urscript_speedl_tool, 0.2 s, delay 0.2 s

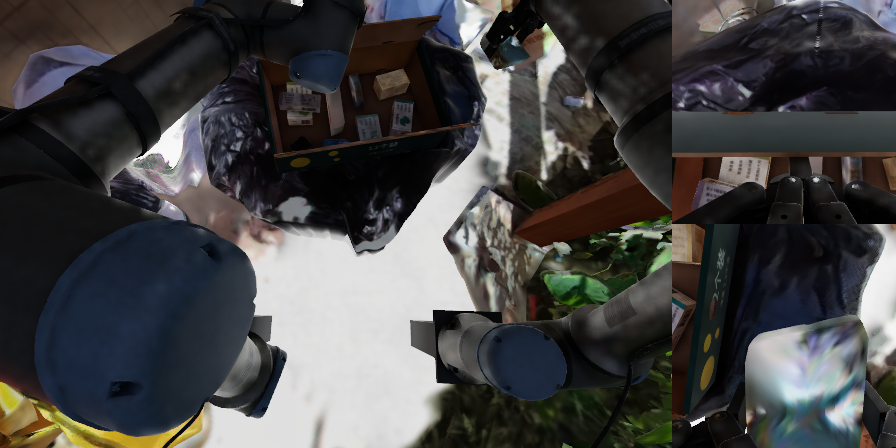R 367 562 573, -9 100 0, 90 8 43, 72. L -34 520 569, -16 85 50, 98 5 21, 0. Camera 1202, -2 96 27, 100 2 0

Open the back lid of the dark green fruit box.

speedl(in_tool([0.000, 0.000, 0.000, 0.00, 0.00, 0.00]), a=5) # right
rq_move(161) # right
speedl(in_tool([0.054, 0.000, 0.010, 0.00, 0.00, 0.00]), a=5) # left
rq_move(254) # left
